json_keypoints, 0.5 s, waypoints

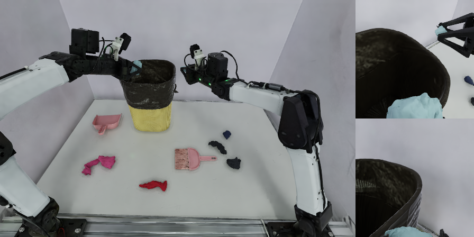R 547 -30 330, 82 57 -9, 58 -82 1, 38. L 439 171 374, 67 -66 -35, -68 -73 5, 38. Camera -172 11 655, 76 -1 -65, 1 -100 2
{"right": {"points": [449.5, -98.2, 340.0, 530.6, -5.8, 329.4, 564.0, -53.3, 330.0]}, "left": {"points": [359.1, 250.0, 416.5, 419.6, 150.3, 375.8, 459.1, 192.4, 372.7]}}

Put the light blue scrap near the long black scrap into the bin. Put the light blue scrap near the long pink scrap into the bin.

{"right": {"points": [443.6, -40.2, 368.6, 519.2, 55.4, 382.9, 551.6, 16.0, 383.1]}, "left": {"points": [443.6, 252.1, 419.3, 515.4, 154.5, 399.9, 549.0, 193.5, 396.5]}}
